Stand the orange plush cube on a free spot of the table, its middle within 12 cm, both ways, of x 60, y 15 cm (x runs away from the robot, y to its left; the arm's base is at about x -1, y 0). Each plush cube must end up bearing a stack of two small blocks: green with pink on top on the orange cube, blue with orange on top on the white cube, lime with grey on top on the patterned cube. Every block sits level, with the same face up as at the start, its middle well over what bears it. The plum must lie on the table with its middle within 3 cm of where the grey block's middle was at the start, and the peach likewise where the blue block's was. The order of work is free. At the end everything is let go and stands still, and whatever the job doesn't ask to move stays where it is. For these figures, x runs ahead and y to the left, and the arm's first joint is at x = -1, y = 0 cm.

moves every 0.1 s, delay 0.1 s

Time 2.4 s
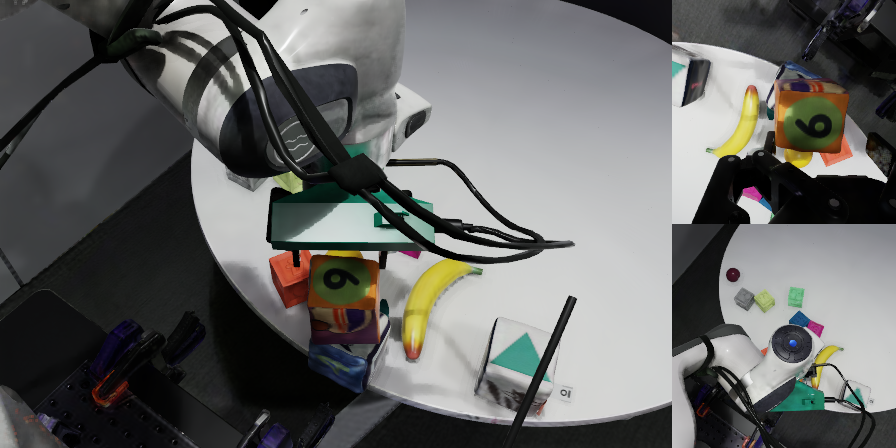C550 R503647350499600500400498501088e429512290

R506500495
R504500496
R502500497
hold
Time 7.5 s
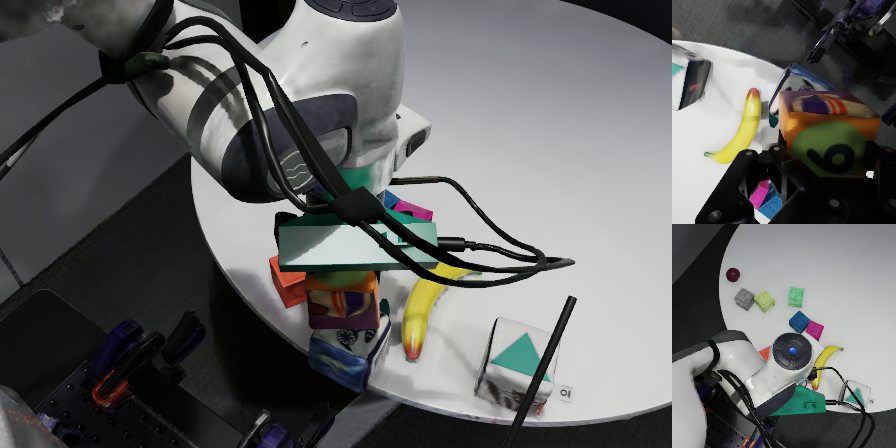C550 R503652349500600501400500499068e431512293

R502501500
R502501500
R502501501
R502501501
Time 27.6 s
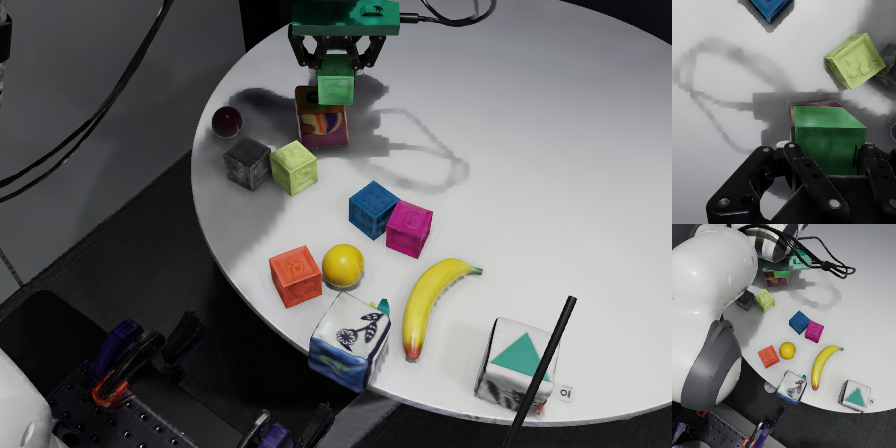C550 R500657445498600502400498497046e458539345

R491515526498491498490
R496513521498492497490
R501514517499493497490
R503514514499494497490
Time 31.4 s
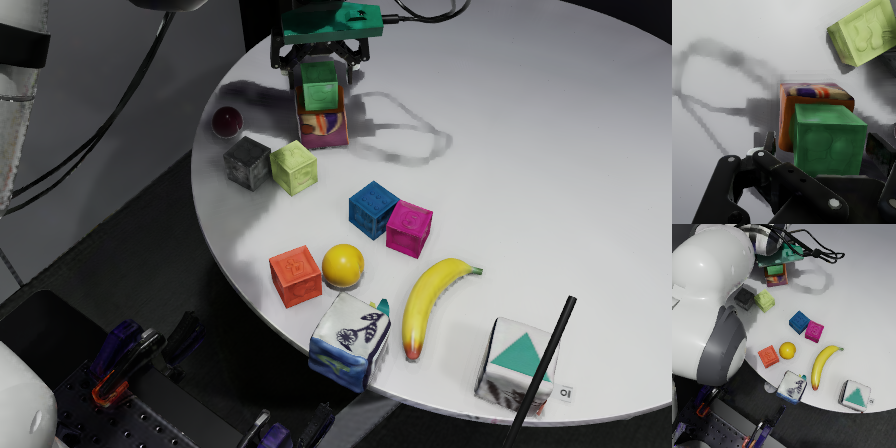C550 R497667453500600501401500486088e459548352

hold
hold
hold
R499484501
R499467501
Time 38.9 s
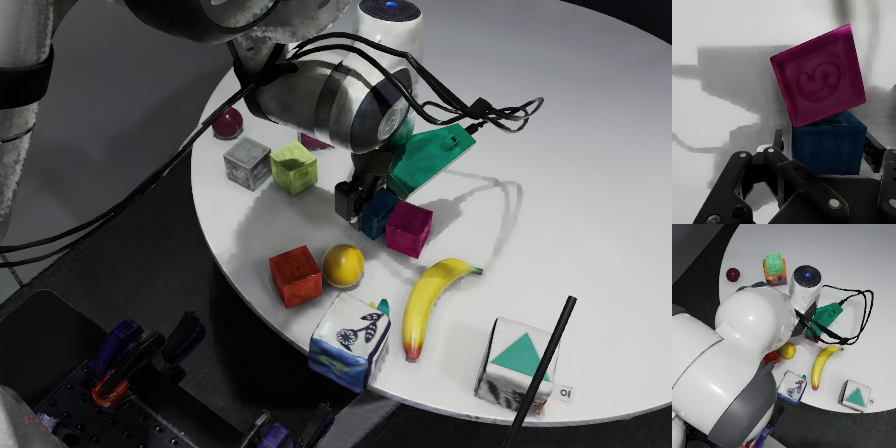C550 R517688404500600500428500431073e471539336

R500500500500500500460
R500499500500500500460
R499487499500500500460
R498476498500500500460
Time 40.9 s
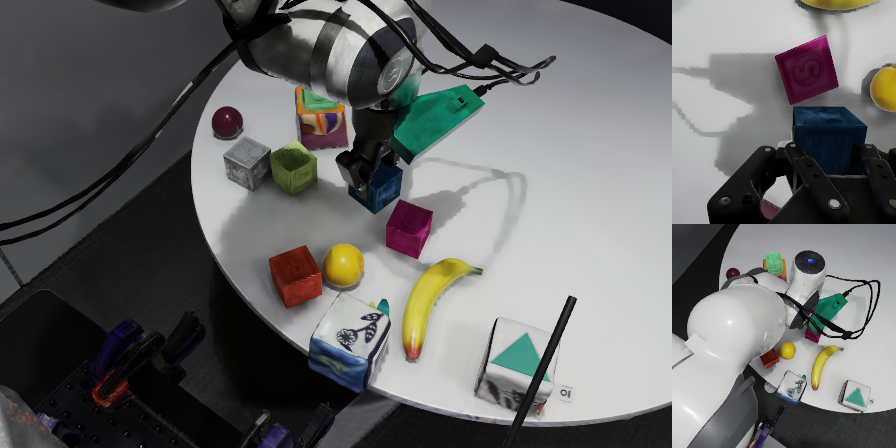C550 R516672404499600500428499430043e465531329

R501502501
R501502501
R501502501
R501502501
R501502501
R501502501
R505489496500506500490
R508475491500512500490
R515468480500517499490
R520464470499520499490
R520466464499520499490
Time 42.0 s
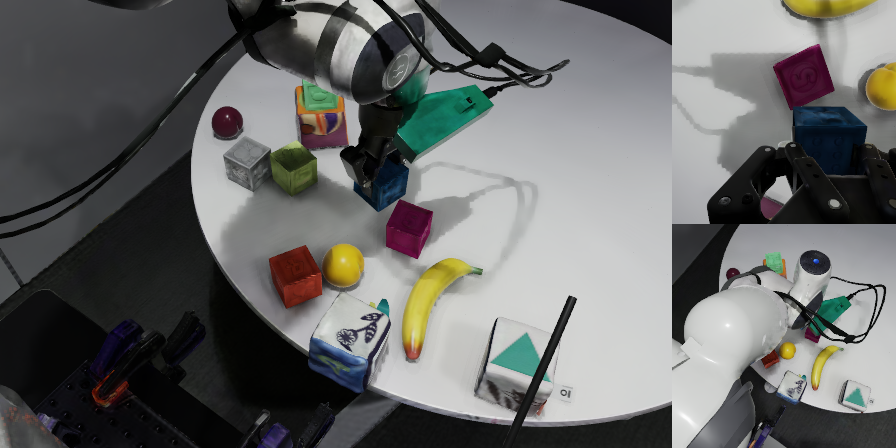C550 R520667401498600501421499439043e464529326

R520473459499521499490
R520478456499522499490
R519482457499521499490
R519485457499521499490
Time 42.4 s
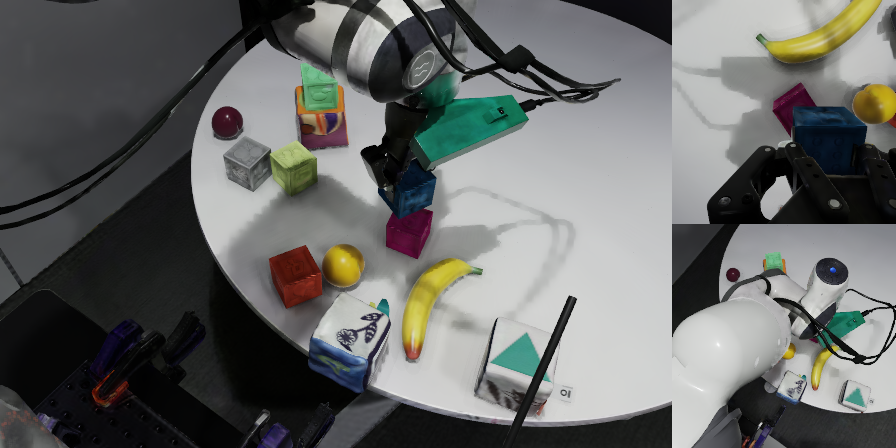C550 R528661389499600501411500455043e462525321

R520487457499521500490
R519488458499521500490
R520490458500521500490
R521491458500522499490
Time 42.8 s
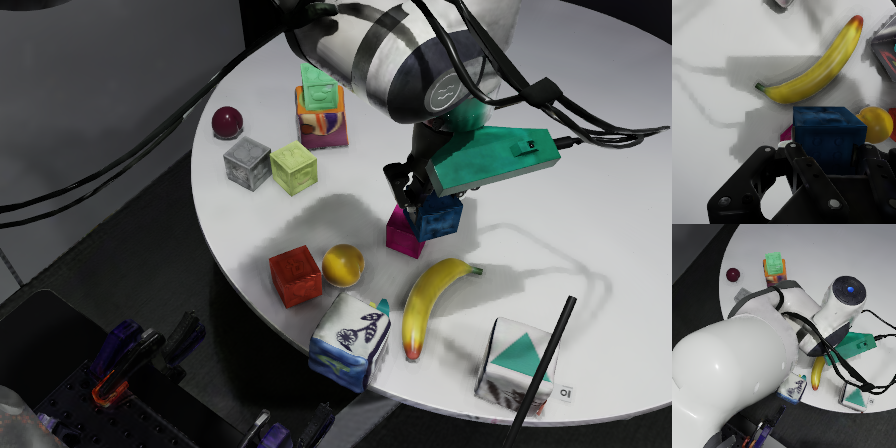C550 R534659377499600501404499472043e461523316

R520492459500521499490
R521494459499521499490
R521495460500522499490
R521496461500521499490
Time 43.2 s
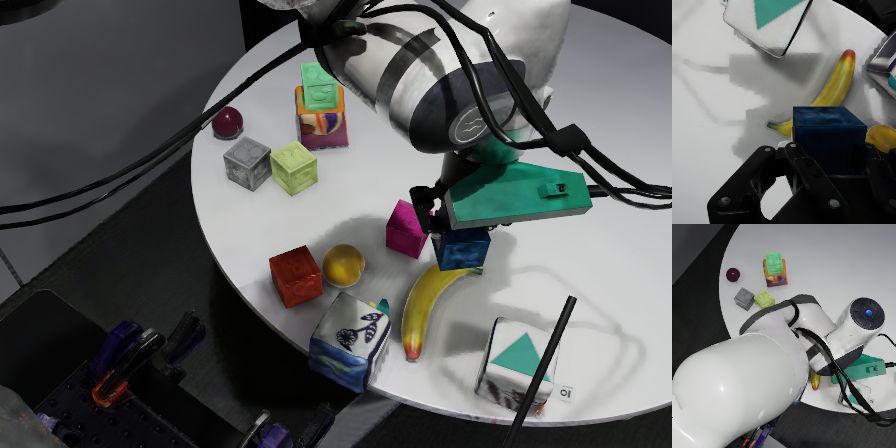C550 R541658364499600501400499491043e461522313

R522498461500521499490
R523499461500522499490
R523500463500521499490
R522504465500521498490
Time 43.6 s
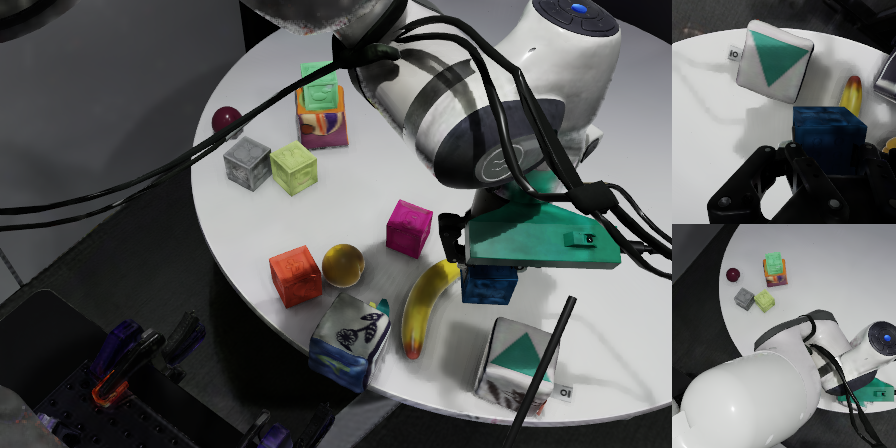C550 R548659351499600501401499510043e463522310

R521507468500519498490
R519510473500517498490
R518510479500515498490
R515509485500512498490
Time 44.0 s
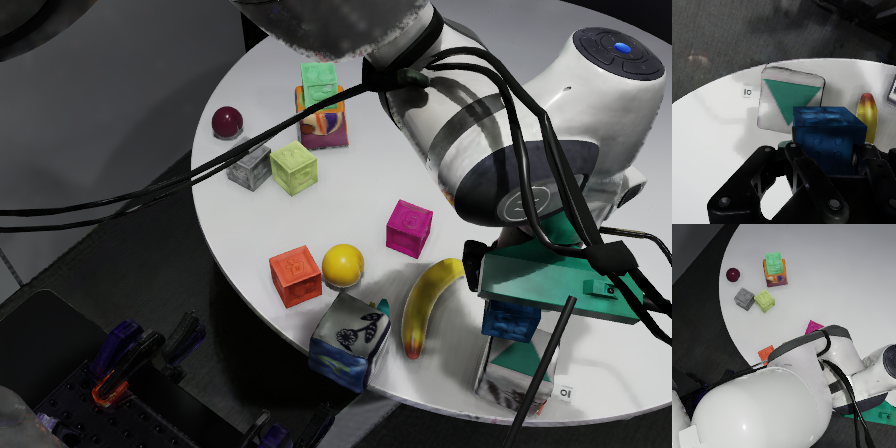C550 R552660341499600501403498525043e465522309

R513510491500510498490
R512511495500508498490
R511511497500507498490
R511511498500506498490
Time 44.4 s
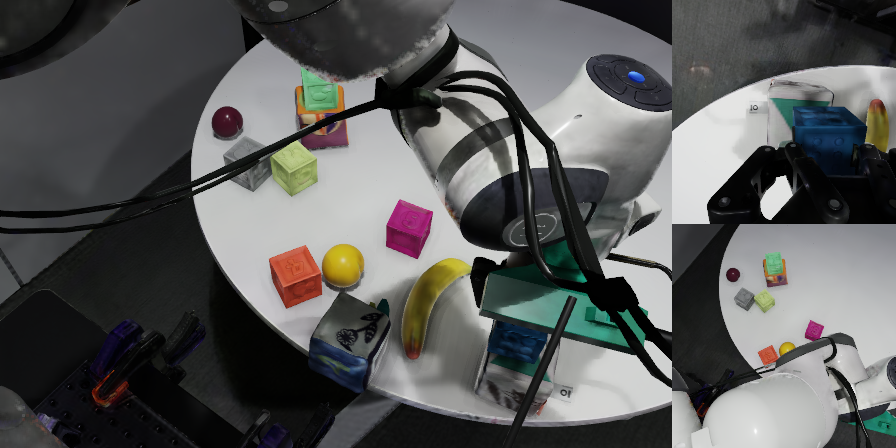C550 R553663338498600501405498531043e467523309

R512510498500506498490
R512510497500506498490
R513509497499506498490
R512507498499505498490
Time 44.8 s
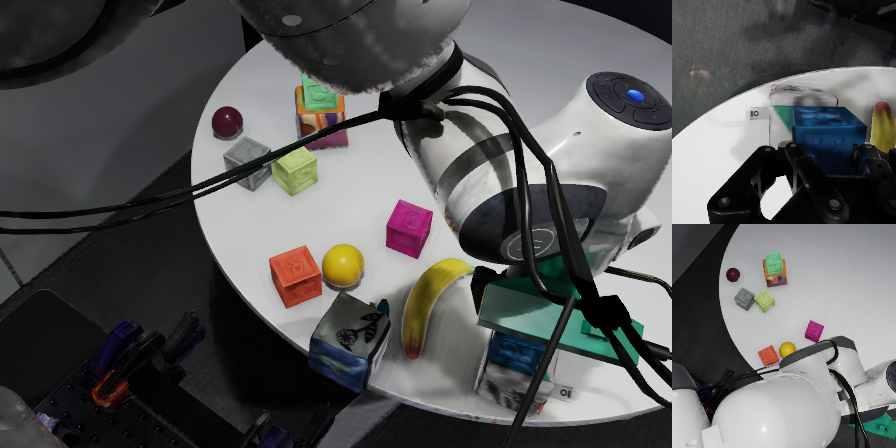C550 R553666337498600501406498534043e468524309

R512504500499504498490
R511502502500503498490
R511501502500503497490
R511501502500503497490
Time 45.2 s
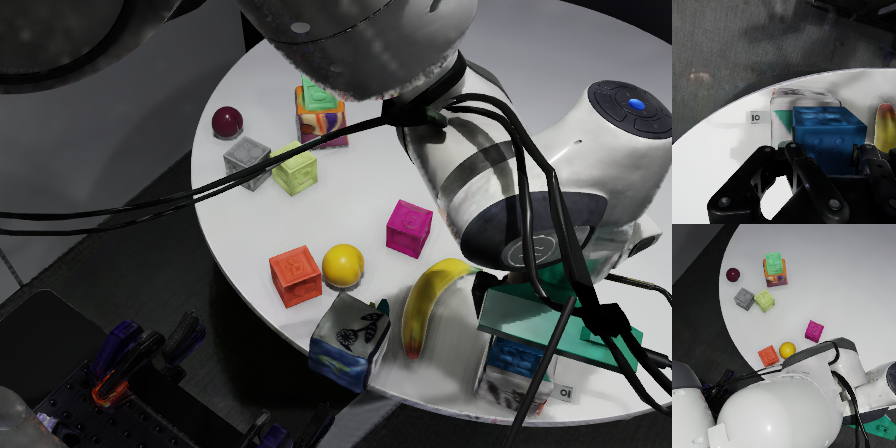C550 R554667336498600501406498535043e469525310

R510501502500503498490
R508501501
R506501500499502499540
R504501500499501499540
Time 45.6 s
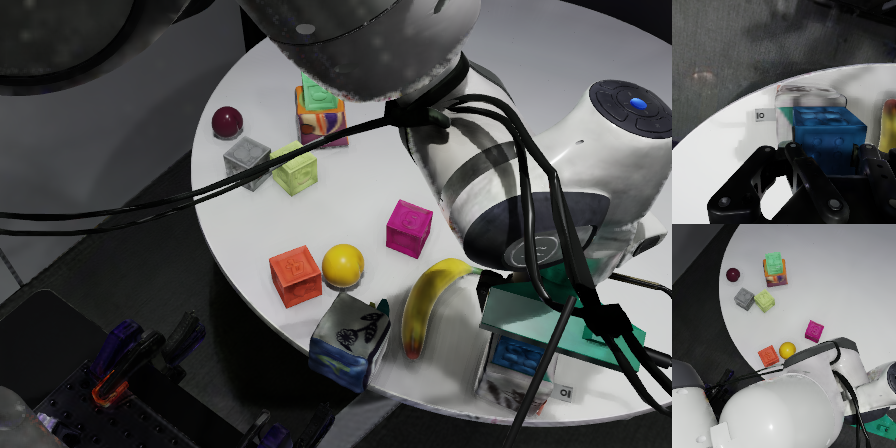C550 R556667337500600501407499537043e470525310

R502501500499500499540
R500500500499499500538
R499500499499499500530
R499499499499499500521
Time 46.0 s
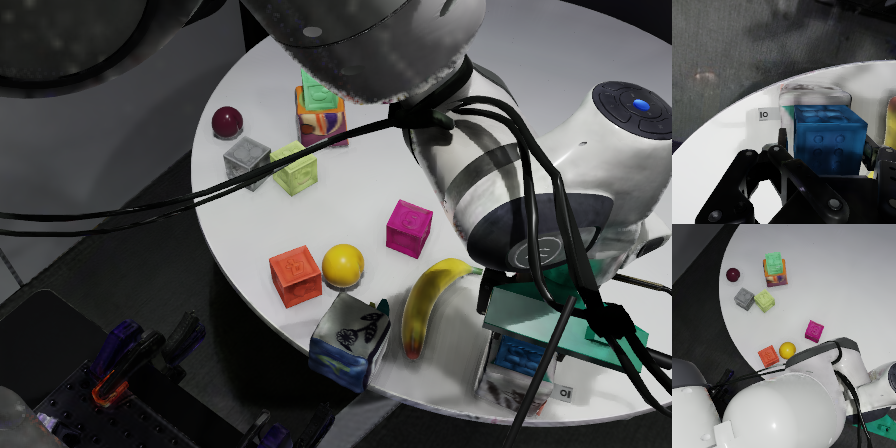C550 R557667337500600501407500538076e470526310

R499500499499499500512
hold
hold
hold
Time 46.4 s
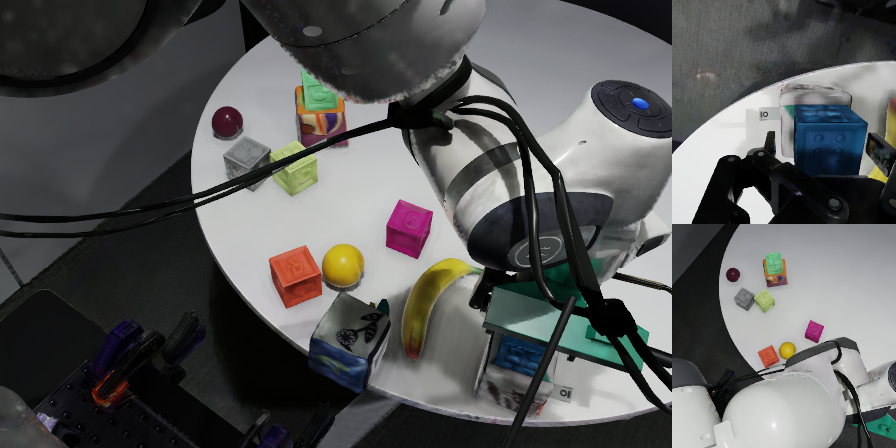C550 R557667337500600501407500537088e470526310

hold
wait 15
R499483500
R499467500
R498445503
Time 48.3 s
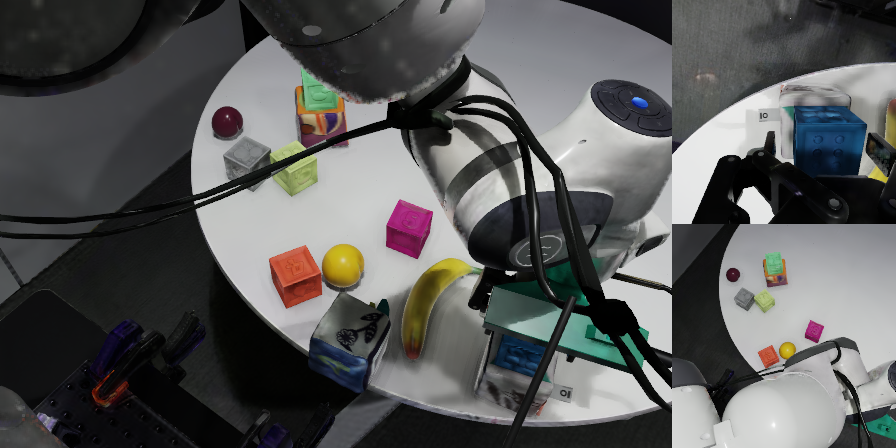C550 R556666336500600500407500537088e468524309

R498429506
R491442519
R483464530501501499500
R477486539
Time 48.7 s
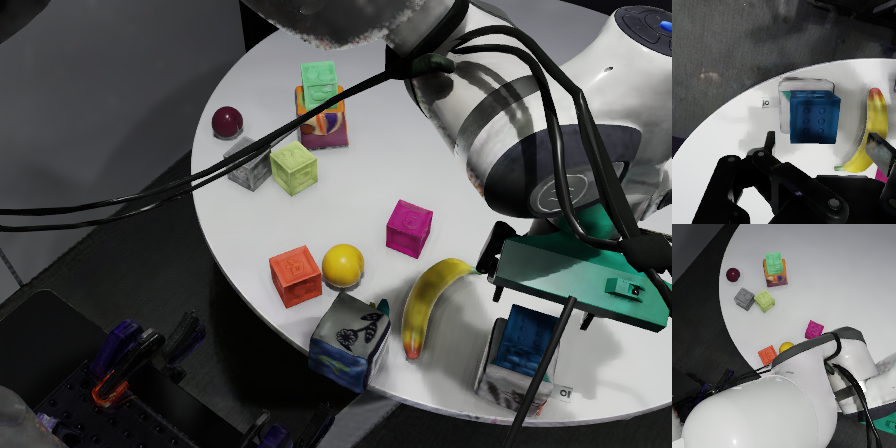C550 R555649340500600500407500537088e462520307

R481500531
R480508531
R481510531500501500500
R481512536
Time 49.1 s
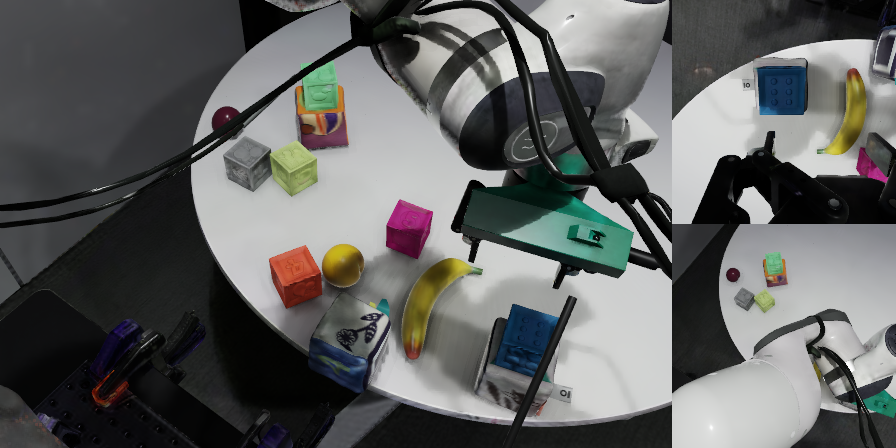C550 R549650351499600500408499538088e459520309

R486511530
R487513532501501499500
R488515534502502498500
R487517539502502498500
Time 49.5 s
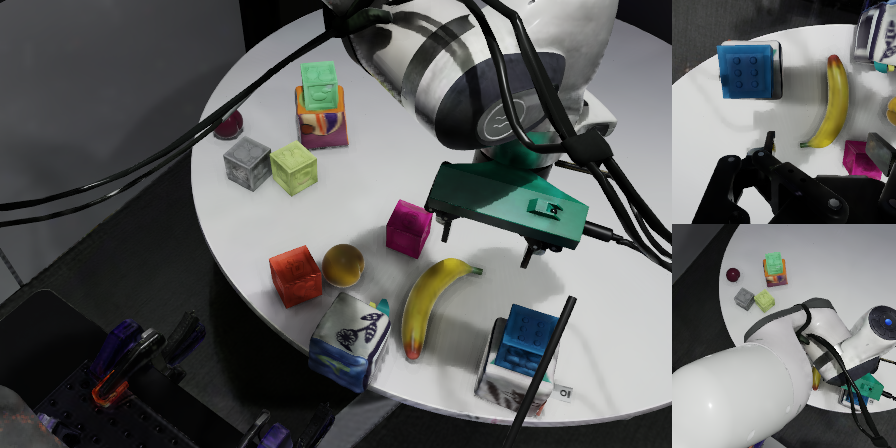C550 R543653360498600499408499539088e459520312

R491514532502501498500
R490515534
R490516536
R489518541502501498500
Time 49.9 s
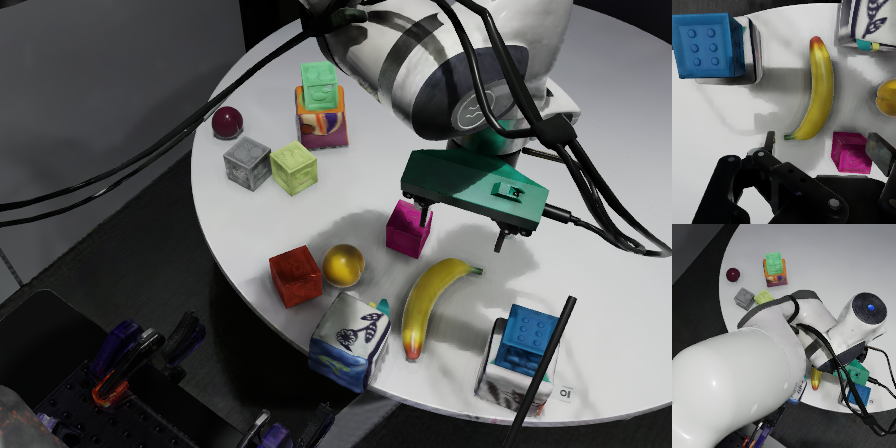C550 R538657369498600499408499540088e460522316

R493515535
R493517536
R493519538501501498500
R493521540
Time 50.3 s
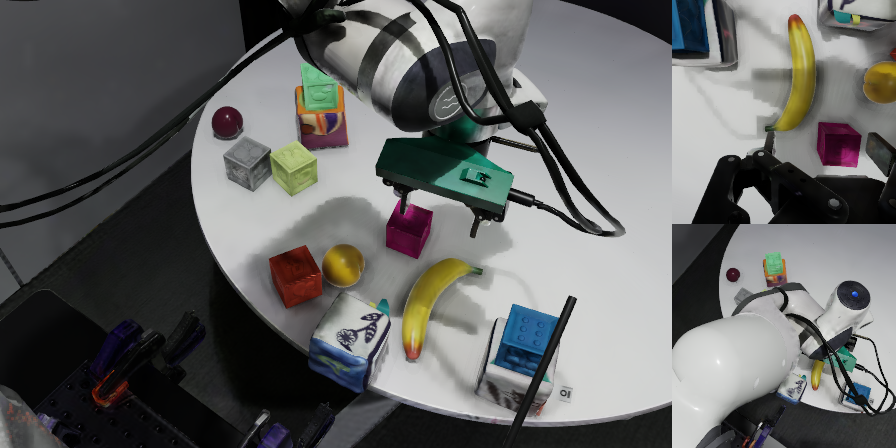C550 R534662378499600499409499541088e461524320

R495518535
R496519531502501499500
R499518526502501499500
R501517524502501498500
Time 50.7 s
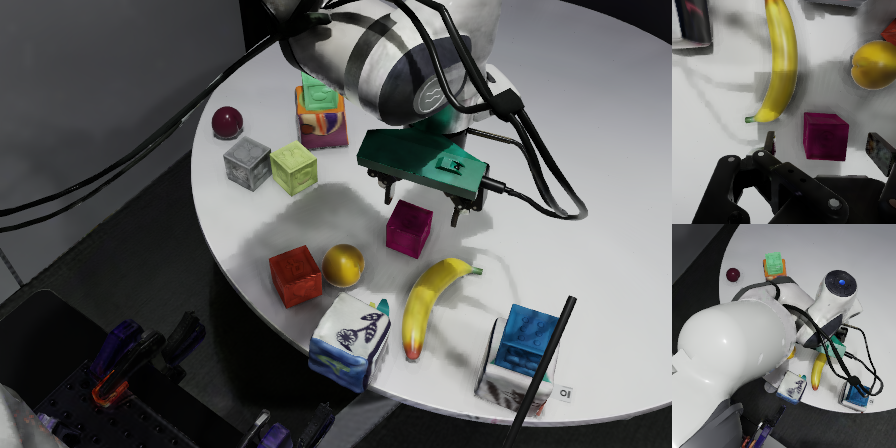C550 R530667386499600498409500542088e463527325

R501516522502501498500
R501513520
R501511518
R502509517
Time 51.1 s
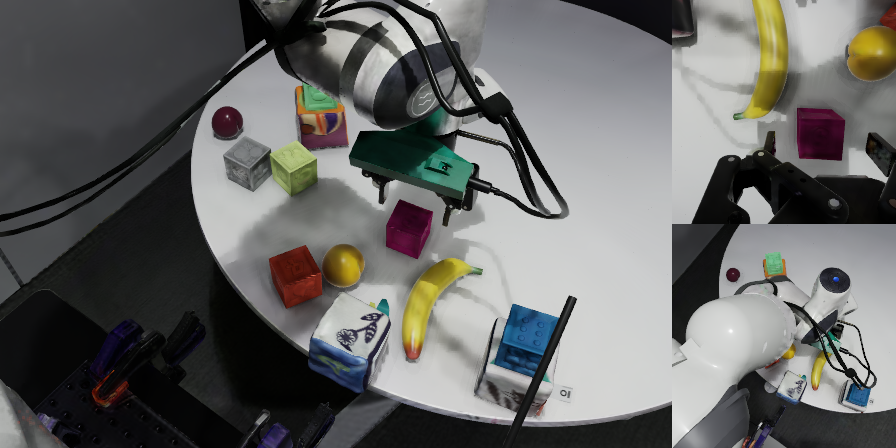C550 R528671390499600498409500542088e464530328

R503508516
R503508516
R502509516
R503507514
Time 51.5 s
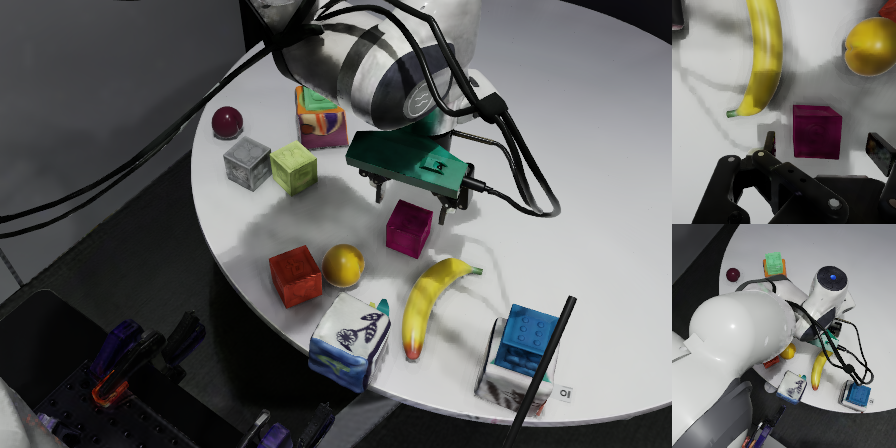C550 R528673392499600498409500543088e465531330

R503505512
R504503510
R505502509
R505501509
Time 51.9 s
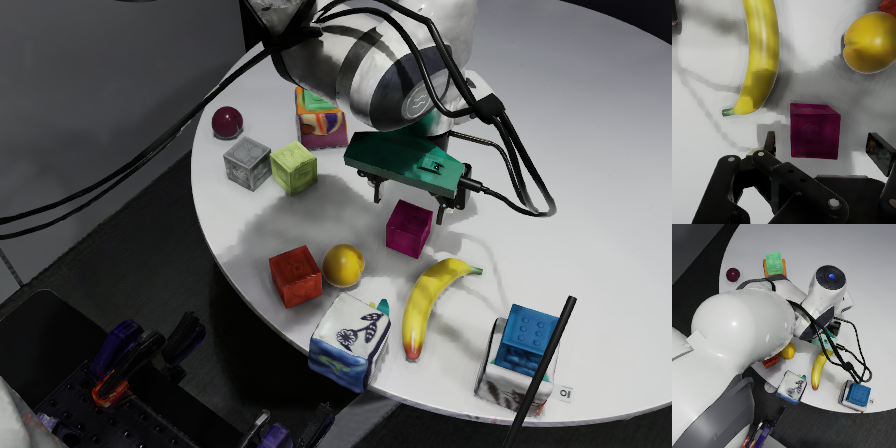C550 R528674392499600498409500542088e465532331

R505501509
R504502507
R502502505
R502502502
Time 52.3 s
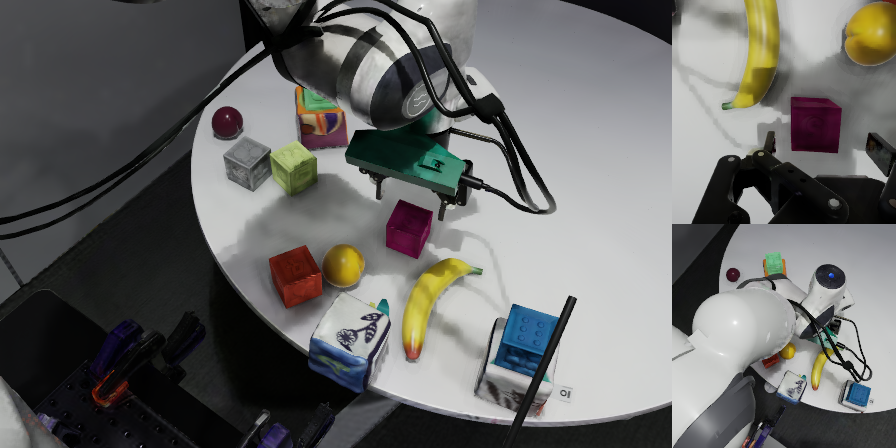C550 R529674394501600500409501542088e465532331

hold
hold
hold
hold
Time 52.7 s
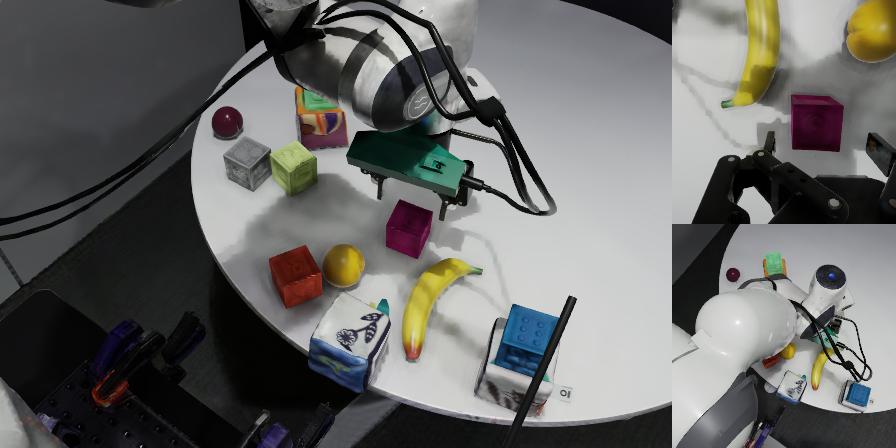C550 R529675395501600500410501543088e466533331

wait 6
R500512501
R501526502
R500539501
R499548499
